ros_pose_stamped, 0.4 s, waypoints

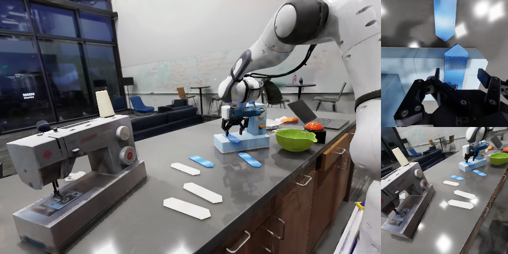R 618 -317 99, 20 -7 -98, 49 87 3, 79. Camera 31 491 414, 74 -63 -25, -66 -75 -7
pose: {position: {x: 0.6182, y: -0.3174, z: 0.0991}, orientation: {x: 0.255, y: 0.961, z: -0.011, w: 0.107}}
gripper: {position: 0.0791}

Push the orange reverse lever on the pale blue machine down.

pose: {position: {x: 0.6227, y: -0.3264, z: 0.0815}, orientation: {x: 0.264, y: 0.959, z: -0.026, w: 0.099}}
gripper: {position: 0.0794}
